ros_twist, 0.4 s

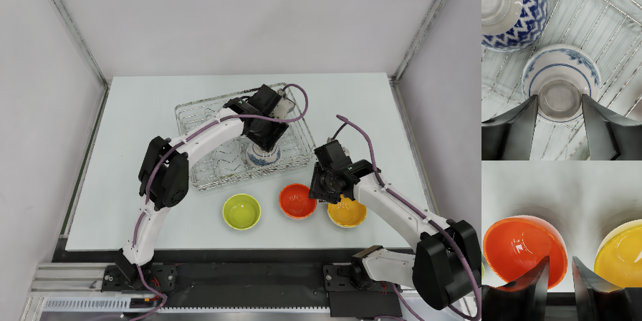R 218 -198 78, 39 9 -92, -20 -97 -17, 26. L 392 -53 103, 37 -36 -86, -70 -71 0, 49. Camera -176 -5 945, 51 3 -86, 1 -100 -3

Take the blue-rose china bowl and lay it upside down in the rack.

right_twist: {linear: {x: -0.002, y: 0.000, z: -0.002}, angular: {x: 0.00, y: 0.00, z: 0.00}}
right_gripper: {position: 0.026}
left_twist: {linear: {x: -0.001, y: -0.002, z: 0.002}, angular: {x: -0.07, y: -0.05, z: 0.02}}
left_gripper: {position: 0.007}
